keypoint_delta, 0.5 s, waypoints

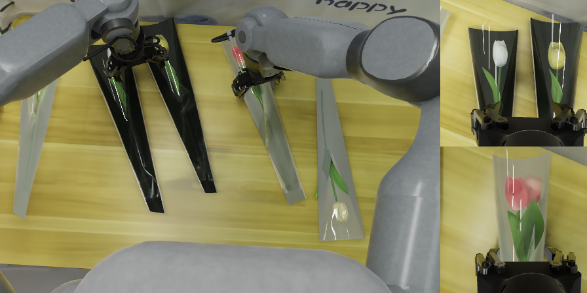R 87 1112 405, 1 100 0, 94 -1 33, 75. L -176 1043 421, 0 100 0, 95 0 32, 89. Camera 1122, 0 97 24, 100 0 0

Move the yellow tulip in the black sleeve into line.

R501461498505501503496501500 L500500500504500501496500499
